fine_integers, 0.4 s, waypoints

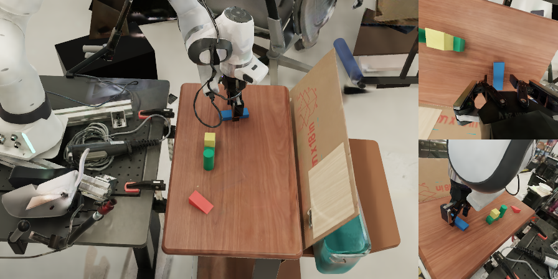R 537 166 25, -1 0 -100, -25 97 0, 66. Camera 546 -842 1080, -5 64 -76, 100 8 0
53733,16584,2523,3928,-31117,-7,6637

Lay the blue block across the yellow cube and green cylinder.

53919,16796,1455,3909,-31160,49,6643
